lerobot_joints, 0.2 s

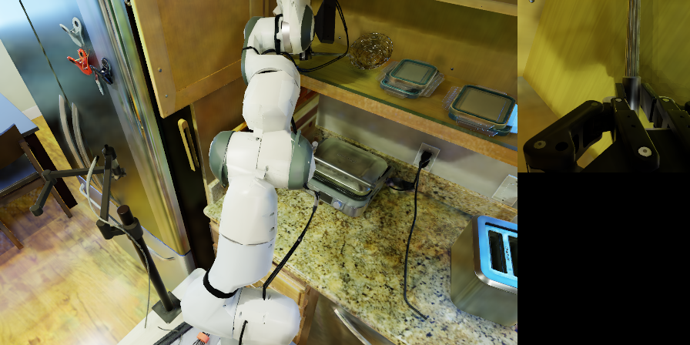R joints 25 27 1 -59 -11 123 -89, 757 331 543, 61 12 -78, -68 -43 -60, 17. Camera -203 -220 1051, 55 45 -70, 62 -78 -1
{"j1.pos": 25.5, "j2.pos": 26.6, "j3.pos": 0.8, "j4.pos": -58.6, "j5.pos": -11.5, "j6.pos": 123.4, "j7.pos": -89.3, "grip.pos": 20}

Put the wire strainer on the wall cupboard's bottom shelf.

{"j1.pos": 25.2, "j2.pos": 28.5, "j3.pos": 1.0, "j4.pos": -55.9, "j5.pos": -10.8, "j6.pos": 122.4, "j7.pos": -90.8, "grip.pos": 33}
